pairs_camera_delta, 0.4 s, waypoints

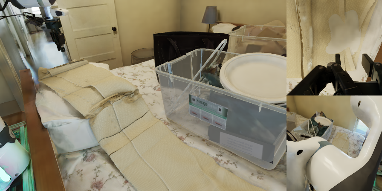R -460 -260 1010, 7 86 51, -69 -33 64, 42. Camera 539, -4 -86 -51

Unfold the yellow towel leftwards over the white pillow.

position x=-4 y=+5 z=-3 rotation rx=-0.5 ry=-1.4 rz=+0.9 grip=+1
